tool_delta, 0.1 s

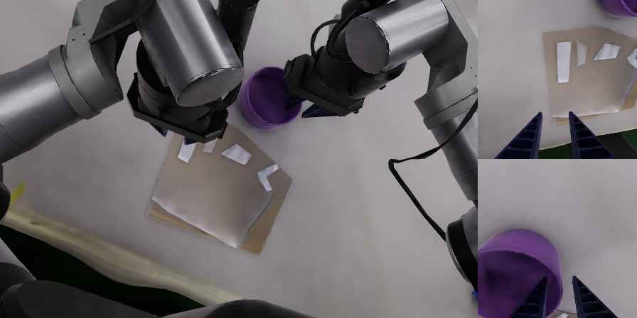R 372 804 218, -1 100 -3, 94 0 -33, 29. L 164 744 152, 22 97 -10, 91 -24 -35, 30. Camera 840, 32 94 15, 95 -32 0

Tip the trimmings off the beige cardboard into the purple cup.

R491501474501503500501 L495500509504507500499
